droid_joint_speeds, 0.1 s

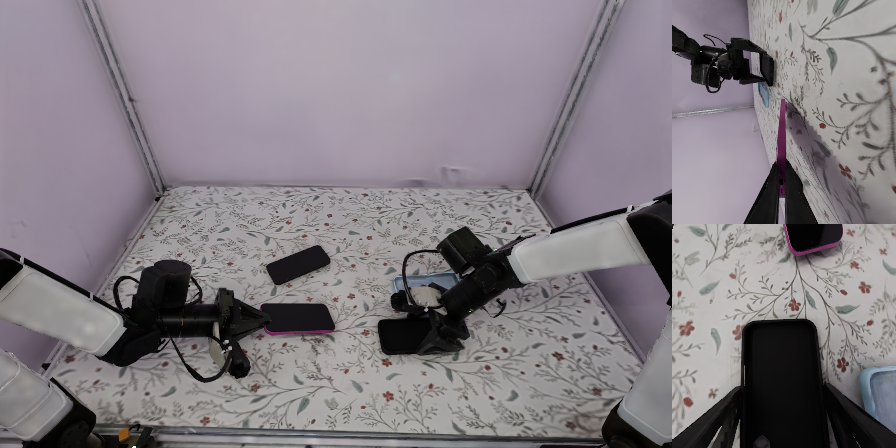R joints 33 100 48 -19 -31 -55, 231 -143 21, -4 57 -82, 100 6 -1, 75. L joints -30 86 13 42 36 107, 219 154 71, 30 -86 -41, -16 38 -91, 8. Camera -178 3 643, 76 2 -64, 2 -100 -1

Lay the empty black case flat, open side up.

[0.02, 0.00, -0.01, 0.02, 0.01, 0.02, 0.64, 0.00, 0.02, -0.01, 0.01, 0.00, 0.00, 1.00]
